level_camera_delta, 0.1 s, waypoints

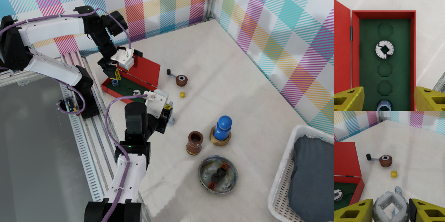R -18 671 472, 37 32 87, 91 5 -41, 33. L -173 736 668, 36 91 -22, -52 0 -85, 47. Camera 865, 0 83 56, 100 0 0

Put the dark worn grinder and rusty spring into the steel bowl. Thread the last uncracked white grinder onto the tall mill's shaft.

R503519491492504499494 L466519525515500525496
